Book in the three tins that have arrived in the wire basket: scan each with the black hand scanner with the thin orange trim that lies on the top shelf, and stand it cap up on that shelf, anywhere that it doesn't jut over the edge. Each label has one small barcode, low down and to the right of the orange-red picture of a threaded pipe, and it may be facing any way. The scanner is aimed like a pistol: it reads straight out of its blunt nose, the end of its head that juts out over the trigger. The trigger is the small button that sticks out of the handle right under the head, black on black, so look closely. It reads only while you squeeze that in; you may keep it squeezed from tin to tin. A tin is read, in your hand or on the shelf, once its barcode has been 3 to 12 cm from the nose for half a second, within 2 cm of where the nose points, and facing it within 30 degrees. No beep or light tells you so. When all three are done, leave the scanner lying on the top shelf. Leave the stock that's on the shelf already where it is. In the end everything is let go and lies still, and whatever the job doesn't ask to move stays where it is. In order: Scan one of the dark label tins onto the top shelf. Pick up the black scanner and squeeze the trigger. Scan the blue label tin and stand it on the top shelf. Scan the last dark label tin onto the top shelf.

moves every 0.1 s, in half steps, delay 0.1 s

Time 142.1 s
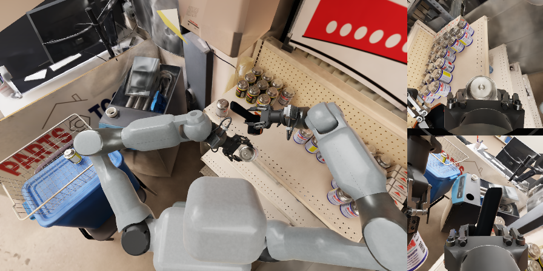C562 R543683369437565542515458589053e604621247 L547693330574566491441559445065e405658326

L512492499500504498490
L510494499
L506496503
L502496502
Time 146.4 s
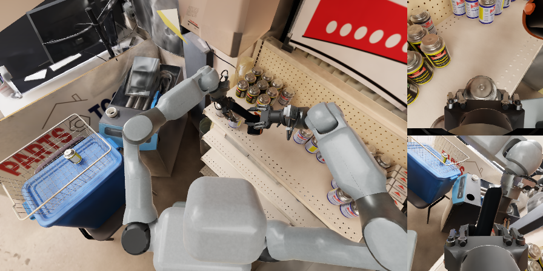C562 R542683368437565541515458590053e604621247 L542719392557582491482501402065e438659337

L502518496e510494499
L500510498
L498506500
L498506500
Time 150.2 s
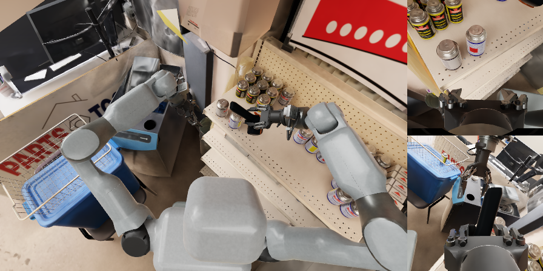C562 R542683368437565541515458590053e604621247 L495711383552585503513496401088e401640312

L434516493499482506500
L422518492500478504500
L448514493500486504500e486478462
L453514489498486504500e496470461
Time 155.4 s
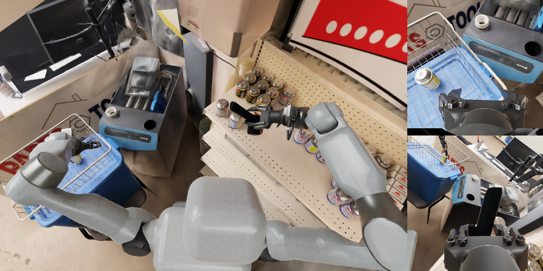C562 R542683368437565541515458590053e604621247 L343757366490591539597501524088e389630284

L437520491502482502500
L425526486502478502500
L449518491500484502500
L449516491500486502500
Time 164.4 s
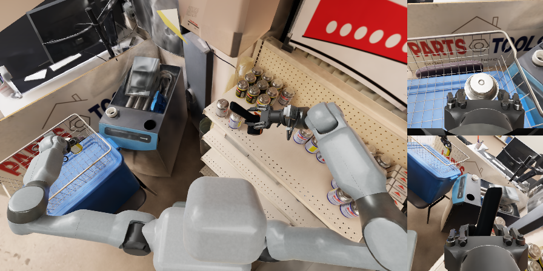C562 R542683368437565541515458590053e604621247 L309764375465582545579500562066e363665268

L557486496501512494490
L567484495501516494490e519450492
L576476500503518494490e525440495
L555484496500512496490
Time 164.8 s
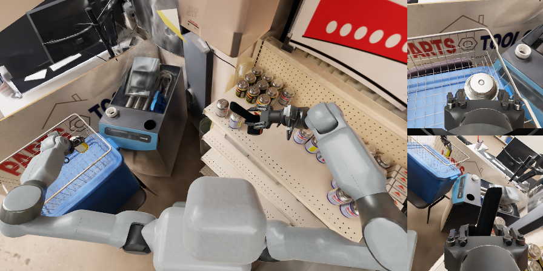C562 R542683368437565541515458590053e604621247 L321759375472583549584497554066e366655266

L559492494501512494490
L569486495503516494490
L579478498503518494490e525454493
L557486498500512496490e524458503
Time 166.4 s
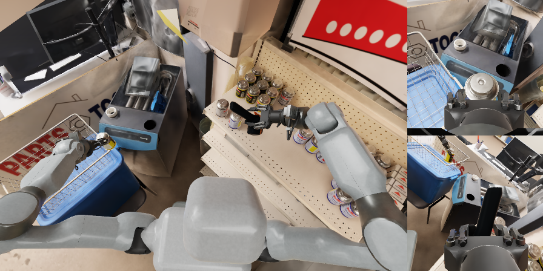C562 R542683368437565541515458590053e604621247 L368745373503579561598485515066e378635257

L559486496502514496490
L569484495504516496490
L581482494505518494490
L561486494502512496490
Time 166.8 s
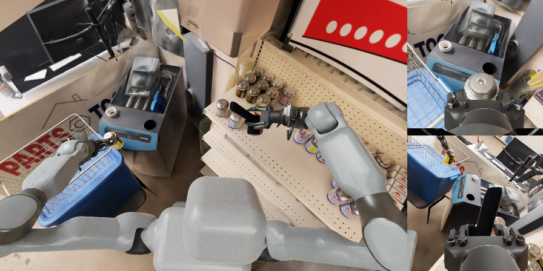C562 R542683368437565541515458590053e604621247 L380742372511577563598483504066e380633254

L559486496502512496490
L569482495504516496490
L581478494506520497490
L561486494504514496490
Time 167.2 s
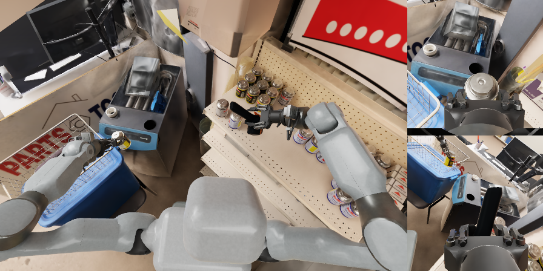C562 R542683368437565541515458590053e604621247 L392738372518575564598482494066e381632252

L561486494502514496490
L569484493502516498490
L581478492504518496490
L561486492502514496490
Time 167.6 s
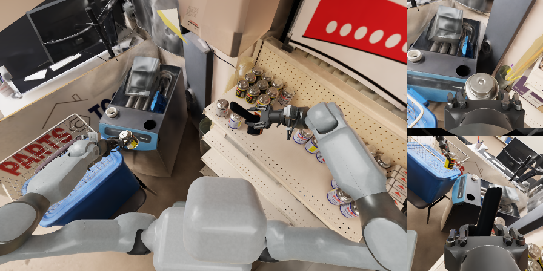C562 R542683368437565541515458590053e604621247 L404735371525573564597481484066e382631250

R502498500 L559486492504514496490
R504498500 L567484491504516498490
R506496503500502502490 L582480489504518496490
R506496503 L561484492502514498490
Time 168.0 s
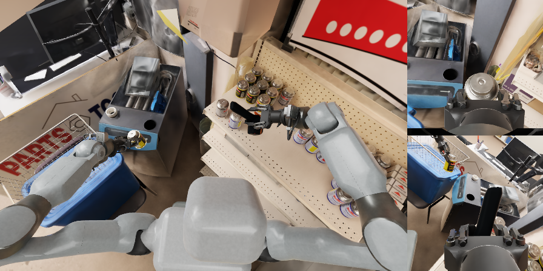C562 R543682369437565541515458590053e604621246 L417731370532571563594481472066e382631249

R506494503502504502490 L559486492504514498490
R506494503502506502490 L569484491504516498490
R506494503502506504490 L582482489504518496490
R504496500 L559486490502514496490e492510501
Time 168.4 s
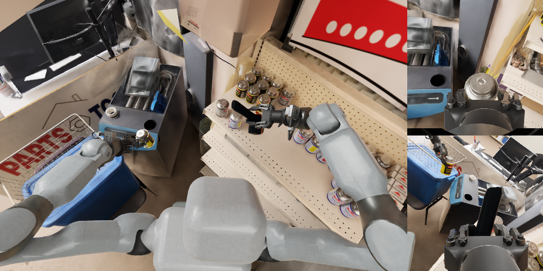C562 R544681369437564544519458589053e605622245 L429727369539568562591482462066e382631249

R506494503502504502490 L559488490502514496490e490510501
R508492505502506504490 L570484489504516496490
R508492505502506504490 L580480488506520499490
R506496503 L557488490502514498490
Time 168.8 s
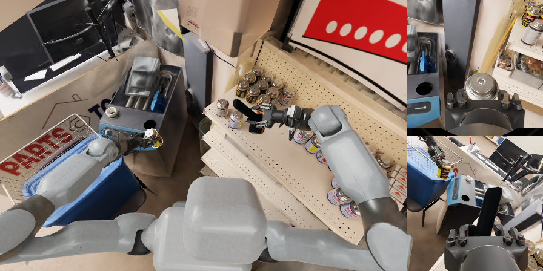C562 R545681370437562546522457588053e605622244 L440724368545566560587483453066e381632250

R506494505502504502490 L559486490502514496490
R509494507502508504490 L570484487504516496490
R509492507501508506490 L580482486506518497490
R506494503502504504490 L558488488502512498490
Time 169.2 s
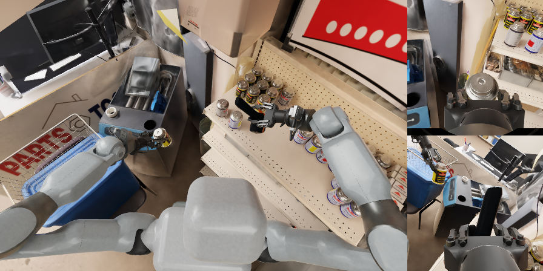C562 R547680371437560549527457586053e606623243 L452720366551563558582485444066e381632252

R508494505502506504490 L557488490502512498490
R509494507502506504490 L568486489504516498490e494508521
R509494507502506504490 L578482486506518497490e493508525
R507496507502506504490 L556488488504512498490
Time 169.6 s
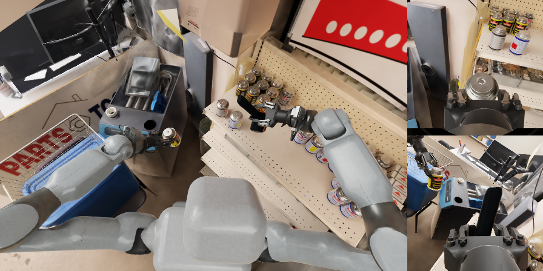C562 R548679372438558552531457585053e607624242 L464717365557561555576487436066e381632256

R507496507502506504490 L556486488504512498490
R507496509501506506490 L566484489504516498490
R509494509501506506490 L576480486506518497490
R505496507500506504490 L555486490504512496490
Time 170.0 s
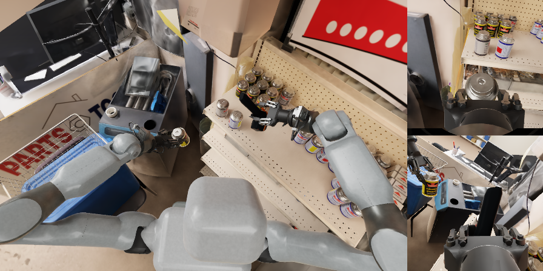C562 R550678374438556555536458583053e607624241 L476713364563558552569489428066e382630261

R505496509500506504490 L555486490504512498490
R507498511502506504490 L566484489504514498490
R509498511502506504490 L574480488506518497490e508498539
R505500507502504504490 L551486491504512498490e503504528
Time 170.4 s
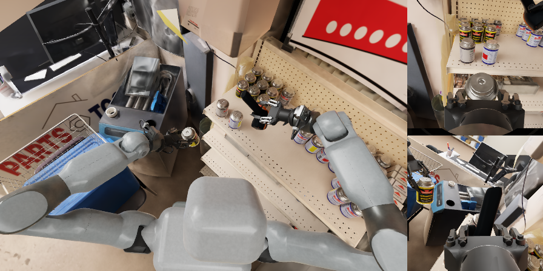C562 R551678376438554558540458582053e608625241 L488710362568556547561492421066e385628267

R505498509502504504490 L551484493504512496490
R505498513501506506490 L563480491506514497490
R506500515501506506490 L574478488506516497490
R505504511500504504490 L553484492504510498490
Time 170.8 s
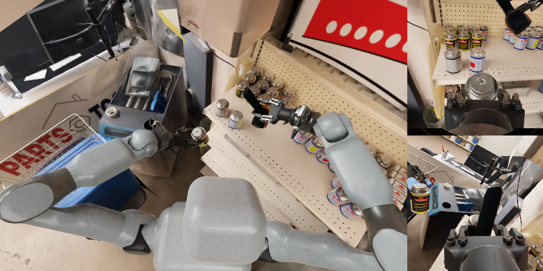C562 R552677378439551561544459580053e609625241 L500706360573553543554495416066e388627273

R505506511499504506490 L551484493506510499490
R506504515499506506490 L561480492506514497490
R506506517499506506490 L572478489506516497490e524494541
R503504512 L551484493504510496490e515500532
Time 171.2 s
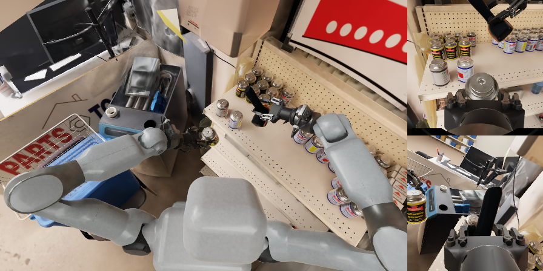C562 R553677381439549563548460578053e610626242 L512703358577551539546499411066e394624278

R503504512500502504490 L551482493506512497490
R503502514499504506490 L561480492508514497490
R504504517499504506490 L572476489508516497490
R503504512 L551482493504510496490
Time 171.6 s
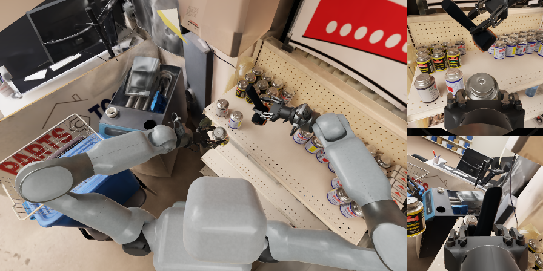C562 R554678383439547564551462577053e610627244 L524699357581548534537504407066e399622285

R501504512500502502490 L551482495504510496490
R501502512502504504490 L557480494506512497490
R501504512 L557480492506512497490e523502531
R499506508 L545484495506508497490e513504528
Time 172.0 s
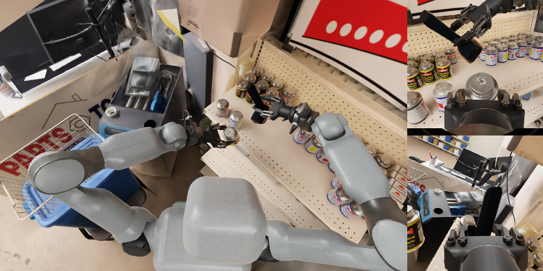C562 R555679385439546565553463576053e611627246 L535695355584545530529508405066e406621290

R499504506 L528488497502506496490
R499500508500502502490 L524490497502506496490
R499500508 L522490500
R499502506 L520492498502504498490
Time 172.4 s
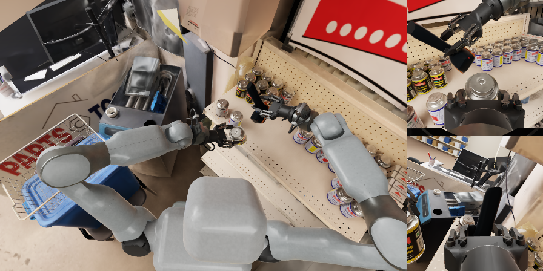C562 R554680386439546565554464576053e611627247 L540694354586543527526510404066e408621293

R501502506500500502490 L516492500
R501500506 L514492499500502498490
R500500504 L512492499500502498490
R498500504 L512492499502502498490
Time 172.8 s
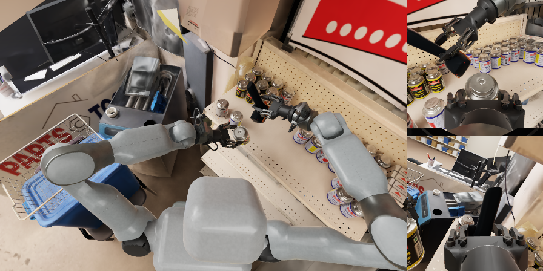C562 R555680387439545565555464576053e611627248 L543693354586543527524511404066e410620294

R498500504500502502490 L512492499
L510494499500502498490
L504496502
hold
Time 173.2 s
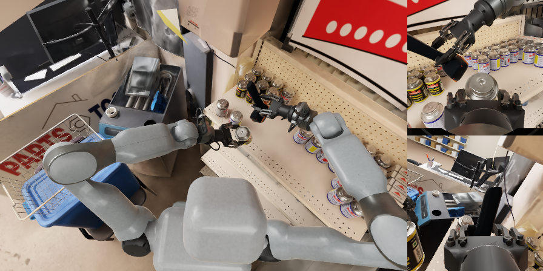C562 R555680388439545566555465575053e611627248 L545693354587543526523512403066e411620295

hold
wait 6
R520512484492502497490 L506508505498498502490
R540524466485504494490 L509518509495498506490
R553526457481508492490 L511526511495496508490
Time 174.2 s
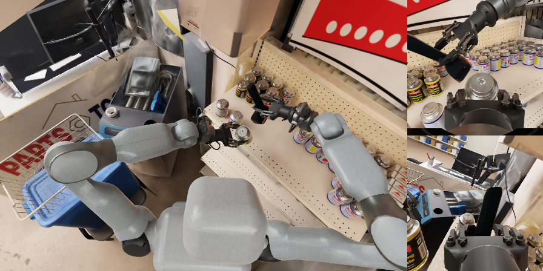C562 R558683384441550563556468577053e610627246 L545694355586544526524510403066e413620296

R557526458481508492490 L511526513497496508490
R555526458481508492490 L509526513497496508490
R555528458481510492490 L510528515495496510490
R553528455481510492490 L512530517493494509490
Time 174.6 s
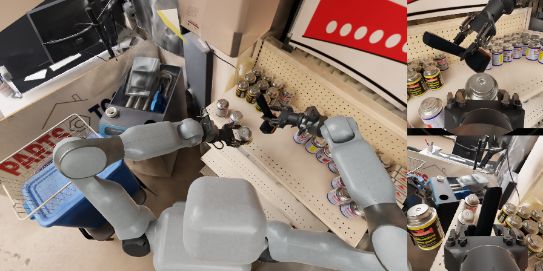C562 R568689376447562559559477577053e607625241 L547699357583549526526508404066e418620299

R553532455481508492490 L514530518495494510490e519512530
R533520473488504495490 L507520511497496506490e503516524
R533520473488506495490 L509518509495498506490
R542528460485508494490 L510524515495496508490
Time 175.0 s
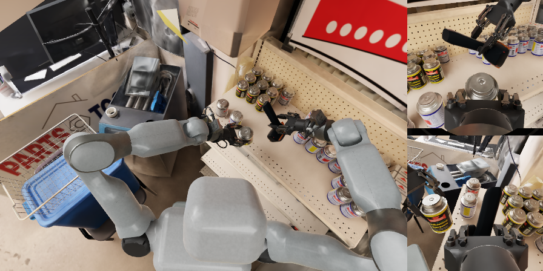C562 R576694369453570554562483577053e605623238 L549704360580554527528506404066e421622303

R551536453481510494490e492496483 L516530520495494510490
R531522471488506497490e497500490 L509520513497496508490e505518527
R527522473488506497490 L511518513497496506490e501524530
R536534462485508494490 L514520518493494505490
